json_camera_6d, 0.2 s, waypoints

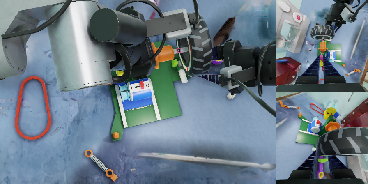R 147 -62 804, -82 1 57, -19 -95 -25, 37. L 22 -91 652, 38 -10 92, 26 97 0, 13. Camera 858, 3 -27 -96
{"right": {"position": [0.147, -0.062, 0.804], "rotation": [-0.539, 0.312, -0.782, -0.186, -0.950, -0.251], "gripper": 0.037}, "left": {"position": [0.022, -0.091, 0.652], "rotation": [0.887, -0.236, -0.397, 0.255, 0.967, -0.004], "gripper": 0.013}}

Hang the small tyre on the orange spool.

{"right": {"position": [0.114, -0.053, 0.801], "rotation": [-0.535, 0.316, -0.784, -0.193, -0.949, -0.251], "gripper": 0.000}, "left": {"position": [0.022, -0.091, 0.652], "rotation": [0.887, -0.237, -0.396, 0.256, 0.967, -0.005], "gripper": 0.000}}
